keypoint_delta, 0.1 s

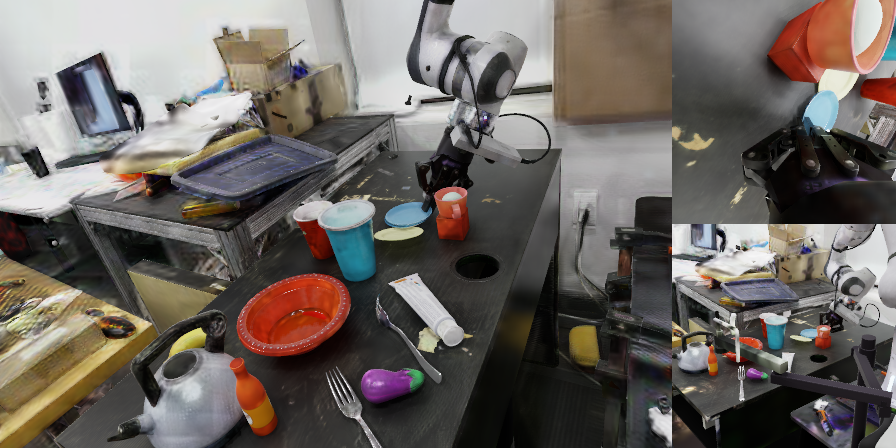R 106 421 805, -54 84 -8, -83 -55 -12, 8. Camera 441, -10 46 88, 98 22 0

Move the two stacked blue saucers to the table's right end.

R520459509467479494484484496
